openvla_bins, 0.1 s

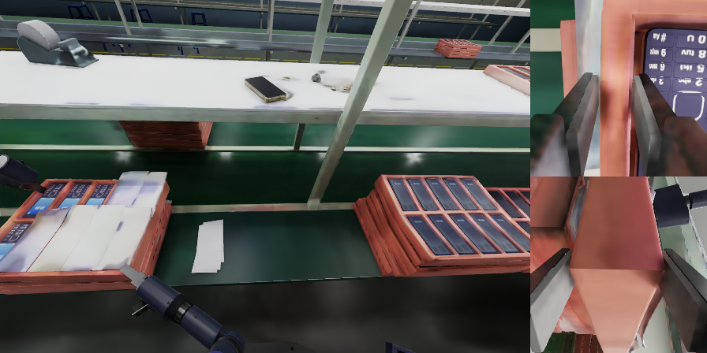R -343 249 508, -88 -38 29, 5 -67 -74, 45. L -733 42 632, -7 46 88, 100 2 7, 18. Camera 754, 5 -67 -74

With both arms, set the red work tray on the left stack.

128 128 128 128 128 128 97 128 129 128 128 128 128 16
